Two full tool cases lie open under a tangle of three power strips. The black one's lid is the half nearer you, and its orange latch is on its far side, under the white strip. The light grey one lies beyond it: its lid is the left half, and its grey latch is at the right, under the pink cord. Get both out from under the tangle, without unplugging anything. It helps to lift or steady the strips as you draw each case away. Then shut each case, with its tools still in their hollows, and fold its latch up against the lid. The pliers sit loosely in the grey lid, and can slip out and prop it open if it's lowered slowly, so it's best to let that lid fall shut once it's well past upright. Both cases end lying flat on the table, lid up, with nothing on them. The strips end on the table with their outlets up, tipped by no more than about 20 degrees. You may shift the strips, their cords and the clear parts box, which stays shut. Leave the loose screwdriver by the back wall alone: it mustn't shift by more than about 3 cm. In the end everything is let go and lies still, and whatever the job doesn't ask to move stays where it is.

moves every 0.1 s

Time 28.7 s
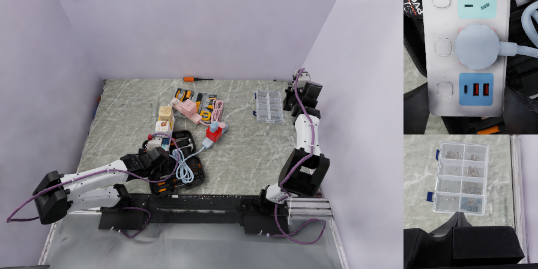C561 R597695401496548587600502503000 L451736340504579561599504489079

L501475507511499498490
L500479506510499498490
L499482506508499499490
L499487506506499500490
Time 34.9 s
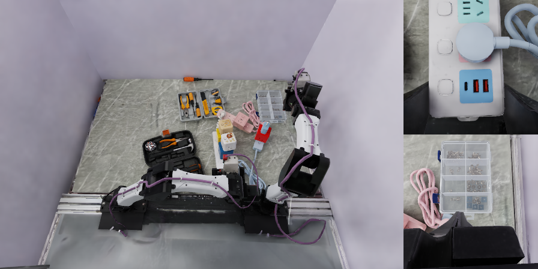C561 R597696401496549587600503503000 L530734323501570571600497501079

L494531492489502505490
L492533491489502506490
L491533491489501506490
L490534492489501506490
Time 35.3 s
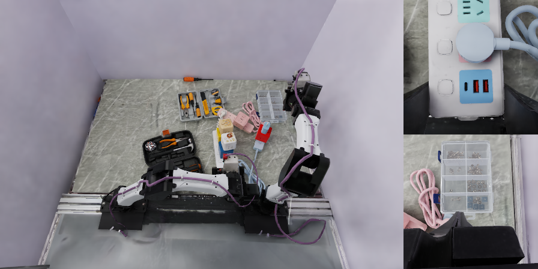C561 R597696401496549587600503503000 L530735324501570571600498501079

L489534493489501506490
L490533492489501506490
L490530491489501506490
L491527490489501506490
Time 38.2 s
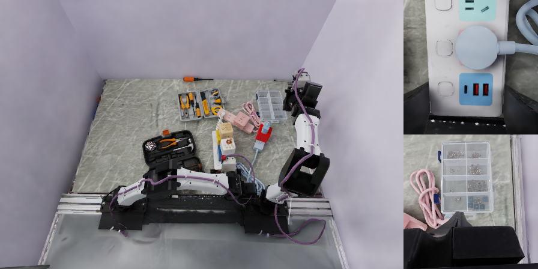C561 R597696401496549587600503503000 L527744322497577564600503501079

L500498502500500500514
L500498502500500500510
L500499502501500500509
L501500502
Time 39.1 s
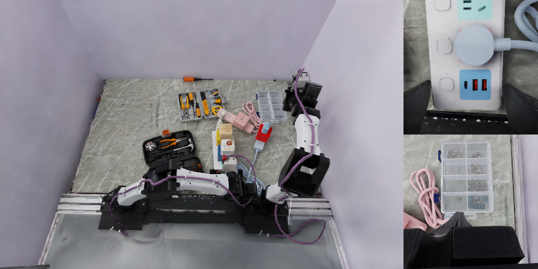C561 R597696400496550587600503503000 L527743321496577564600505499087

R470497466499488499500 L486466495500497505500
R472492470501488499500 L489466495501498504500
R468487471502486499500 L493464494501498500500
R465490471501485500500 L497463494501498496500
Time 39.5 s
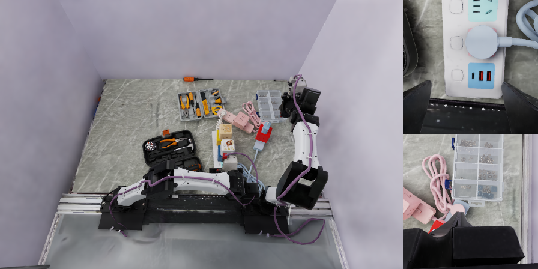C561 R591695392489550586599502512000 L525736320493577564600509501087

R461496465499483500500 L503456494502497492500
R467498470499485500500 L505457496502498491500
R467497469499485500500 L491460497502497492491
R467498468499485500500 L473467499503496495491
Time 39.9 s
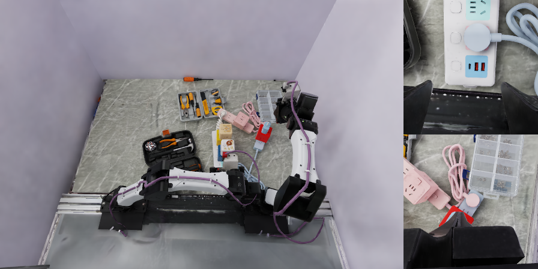C561 R582693383479550584597501523000 L526728319496577564600503502083

R462501462497483501500 L459472500503495497493
R466500466498485501500 L463478500503496498500
R466499466498485501500 L464482501503496498491
R465501465497484501500 L462486501504496499491
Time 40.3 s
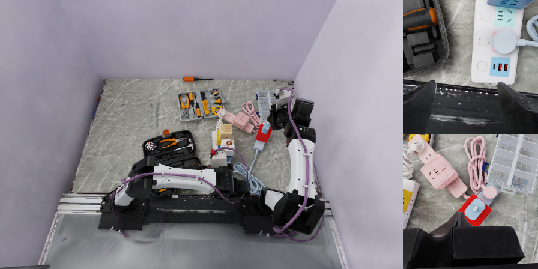C561 R574692376471551581594501534000 L516723319494576564600502506077

R462502460496483501500 L454489501504495500493
R468502466497486501500 L464488501504496498500
R469503464496487501500 L465487502504496497491
R470505463495487501500 L463489503504495497491
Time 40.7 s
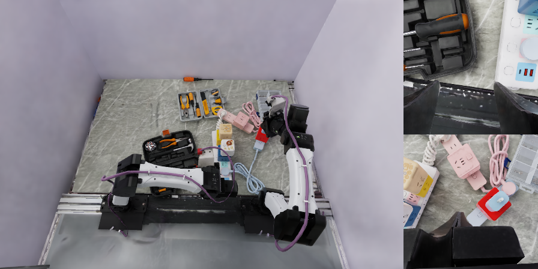C561 R564692365460553575589501546000 L502720319491575566599504510065

R467506458493486501500 L455493502504495499494
R473505465494489501500 L465493502504496498500
R473503466495489501500 L465494503504496498491
R473503467496490500500 L462497503504495498491
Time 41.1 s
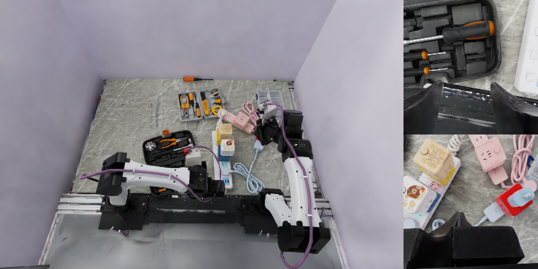C561 R556691356452555569583502556000 L491719320488574567599503514057

R470502464496489500500 L453501502504495500493
R479502473497493500500 L464499502503496499500
R482501476497496500500 L465499503504496498490
R481500478497498500500 L463502503504496499490
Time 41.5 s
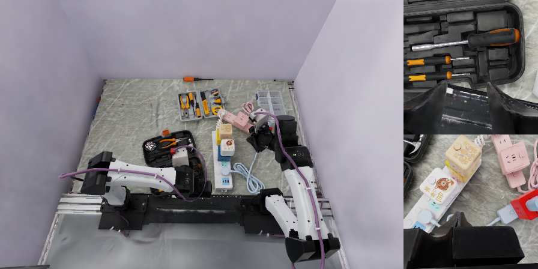C561 R548689348445554564576500565000 L480719320486573567598502517047

R475499474498497500500 L452507503504495501493
R482500480497499501500 L464505502503496500500
R481499483498500502500 L465505503504496500491
R478498484500500503500 L462507503504496501491
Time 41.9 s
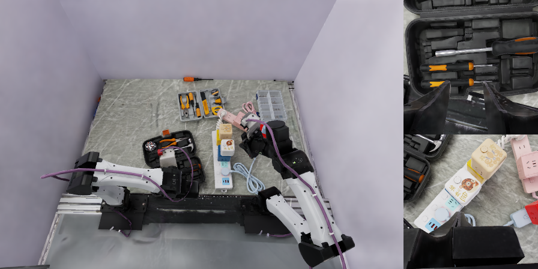C561 R539688341440554559570500571000 L469721321484572568598502521039

R467497480501496503500 L452511503504495503493
R473496487502498503500 L460507503503496502500
R477499491501499503500 L462508503504496499490
R478505492500499502500 L460513503504496497491
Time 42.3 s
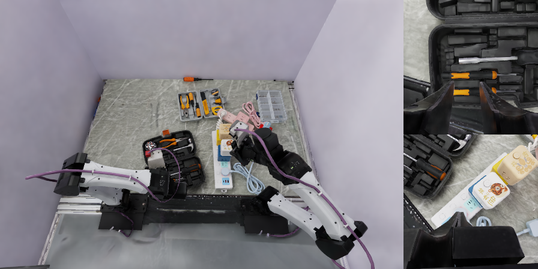C561 R530689333434554552562501579000 L457723321482571568597501524029

R480507492500498502500 L461515503504496498493
R475509486499494501500 L466520503503496500500
R472510485499494501500 L472525503502497504500
R476507490500495501500 L478524503502498506500
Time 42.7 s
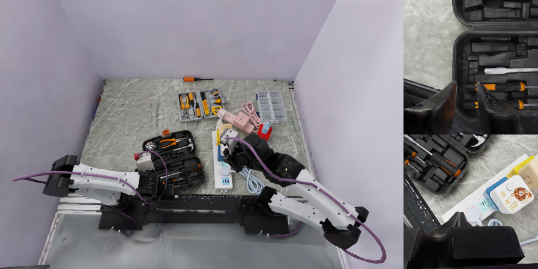C561 R523694327430557542552501585000 L447729321480570569596502526026

R468507496501500504500 L486516503502499504500
R463504505503506508500 L496506503
R454502509504509512500 L497503503
R459499509504509512500 L496503503
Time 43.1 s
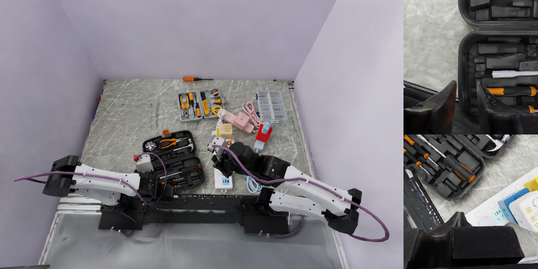C561 R513699324428557540550501587000 L445731321479569569596503526026

R466500509503508510500 L495503503
R473501506503507507500 L495503502
R477504502502504505500 L496502502
R483502502501504504500 L498501501
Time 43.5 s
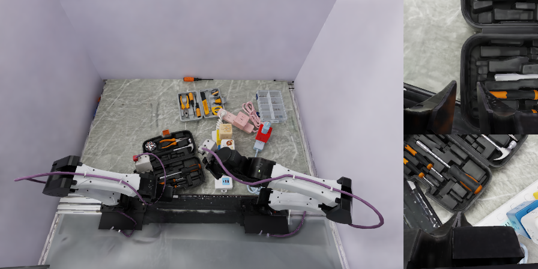C561 R506703325429557542551501586000 L444732322479568570596503527026

R487503503501504504500
R489501502501503504500
R488502501501502503500
R488504500500502502500
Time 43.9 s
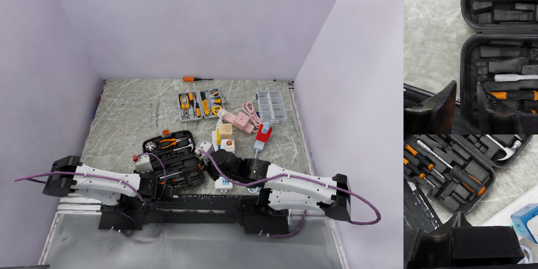C561 R504706324429557541551501586000 L444732322479568570596503527026

R489503501500503502500
R490503501500503503500
R490502501501503503500
R491502501501502503500
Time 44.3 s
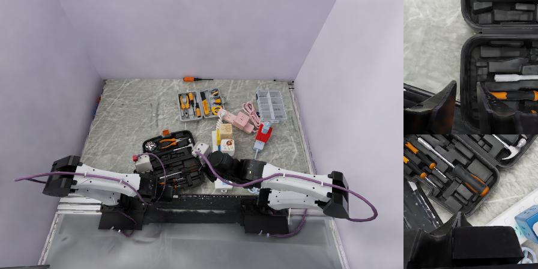C561 R502708323430559541551501586000 L444732322478568570596503527026

R492500501501502503500
R494497503501503504500
R495496503501503504500
R495496503501503504500
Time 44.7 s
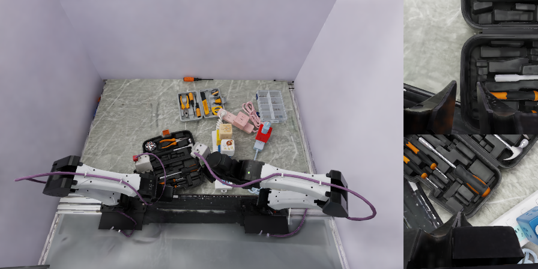C561 R502709323430559541550500586000 L444732322478568570596503527026

R495496503501503503500
R496496503500503503500
R497497502
R498498501
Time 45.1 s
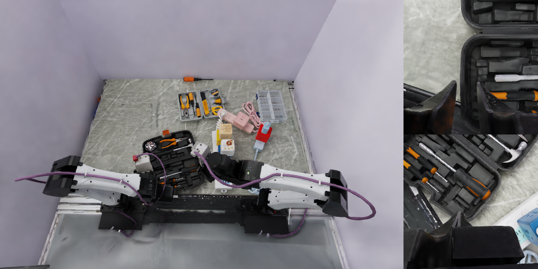C561 R501708324429557542552501585000 L444732322478568570596503527026

hold
hold
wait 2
L500505500500499498500
L501510500500498497500
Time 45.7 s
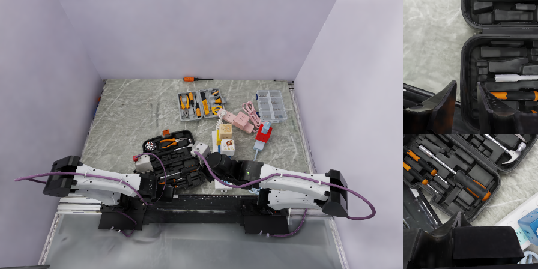C561 R500708324429556543553502585000 L444732322478568570596503527026

L501514500500498497500
L502516500500499497500
L504517499500499497500
L504517499500499497500
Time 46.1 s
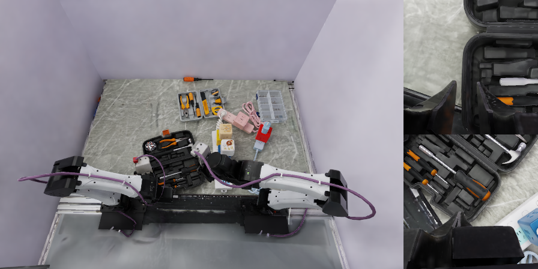C561 R500708324429556543553502585000 L443737322477568570596503528026

L502516499500499499500
L499516499499500500500
L500511499
L501507499
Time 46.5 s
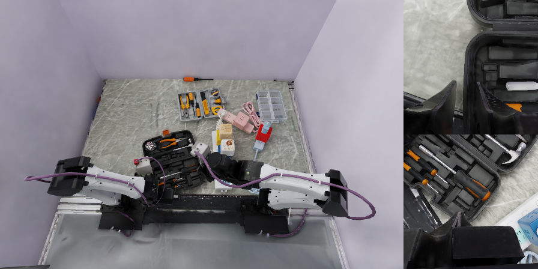C561 R500708324429556543553502585000 L442741322476568570596504529026

L503503499
L502502499
L501501499499500500474
L500501499499500500474
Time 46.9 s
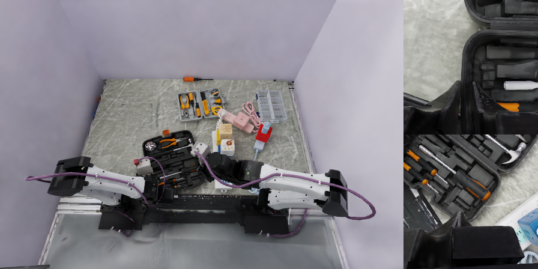C561 R500708324429556543553502585000 L443741322477568570596503529012

L500501499499500500484
L500501499500500500491
L500501499500500500491
L500501499500500500491
L500493499492500497491
L500486498485500494491
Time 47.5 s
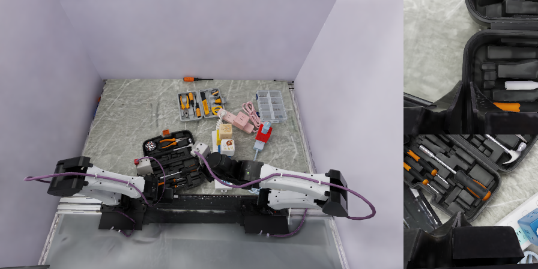C561 R500708324429556543553502585000 L443741322477570568596503529009

L500482498478500491491
L501479496474502491491
L504479496473504491491
L506479496473506491491
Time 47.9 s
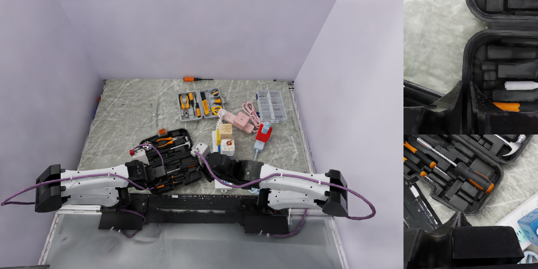C561 R500708324429556543553502585000 L441737323481586548594502534009

L507479497473507490491
L506479498474508489491
L506479498474508489491
L506480499474508488491
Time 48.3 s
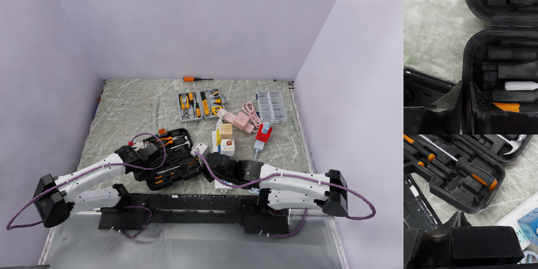C561 R500708324430556543553502585000 L441733323489596524594503534009

L506480499473508488491
L505480500473507487491
L505481501474507486491
L505482501474507486491
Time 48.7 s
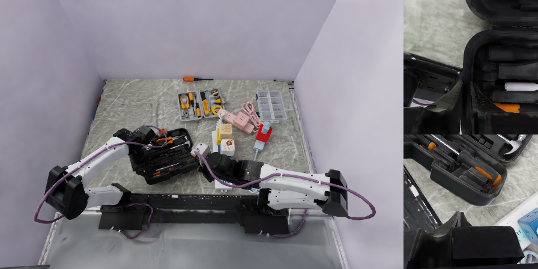C561 R500708324430557543553502585000 L441729325497600498594504533009

L505482501474507485491
L505482500474507485491
L505484500477506486491
L505486500481505487491
